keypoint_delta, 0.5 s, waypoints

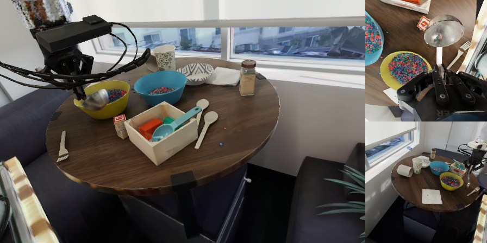R -294 227 461, -8 100 5, -58 0 -81, 12. Camera 354, -7 60 80, 99 11 0

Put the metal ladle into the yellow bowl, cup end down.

R487498606423485503449485516
